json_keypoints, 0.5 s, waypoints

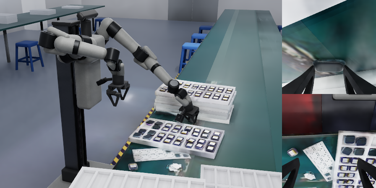R 296 -263 239, 0 -1 -100, 0 100 -1, 89. L 583 133 15, 17 37 -91, -91 42 0, 43. Camera 930 -1647 828, -33 88 -34, 94 35 0
{"right": {"points": [295.9, -261.5, 358.6, 296.7, -317.3, 239.2, 296.1, -208.2, 238.1]}, "left": {"points": [562.1, 88.7, 124.4, 554.5, 146.4, 14.9, 611.7, 120.3, 15.2]}}

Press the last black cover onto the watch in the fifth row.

{"right": {"points": [296.1, -261.6, 358.8, 296.9, -317.3, 239.4, 296.4, -208.3, 238.2]}, "left": {"points": [551.7, 79.3, 179.2, 558.4, 136.8, 69.8, 606.3, 100.0, 70.1]}}
